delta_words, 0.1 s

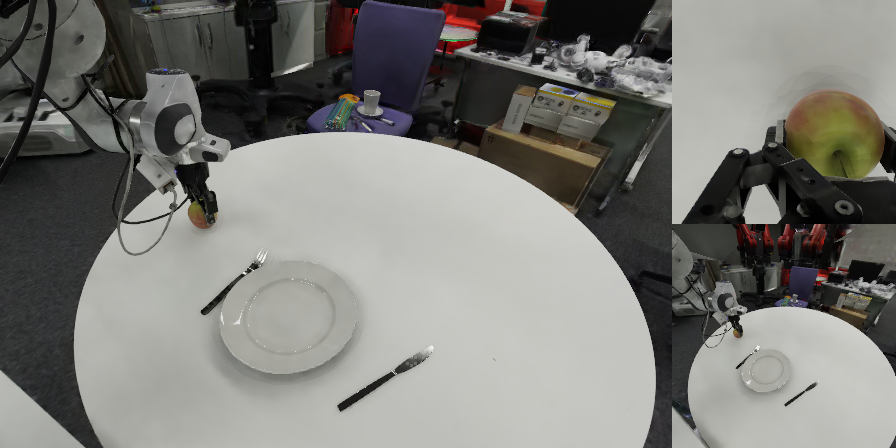R -312 555 698, -1 100 0, -69 -1 73, 66. Camera 584, 2 64 77, 100 -2 0

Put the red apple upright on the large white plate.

R right 4 up 15 near 5 tipaway 0 close 40
